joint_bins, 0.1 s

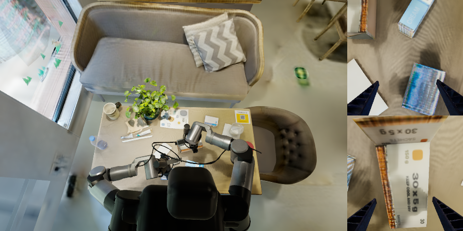R joints -77 -35 83 -80 -76 70 -128, 388 -91 69, -1 4 -100, 97 22 -1, 94. L joints -30 50 -59 -130 38 68 84, 227 48 85, 14 -42 -90, -95 -31 0, 98. Camera 69 32 1355, 38 1 -92, 3 -100 0

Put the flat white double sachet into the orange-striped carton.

127 126 127 128 126 129 128 233 131 129 129 128 126 127 126 246
